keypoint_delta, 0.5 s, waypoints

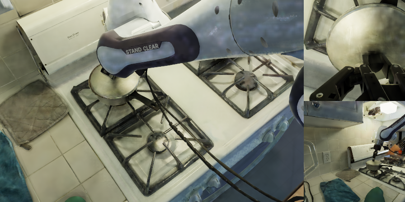R -121 657 534, -24 97 10, -44 -1 -90, 26. Camera 763, 0 84 54, 100 0 0

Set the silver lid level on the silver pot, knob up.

R498502502512500522491501478
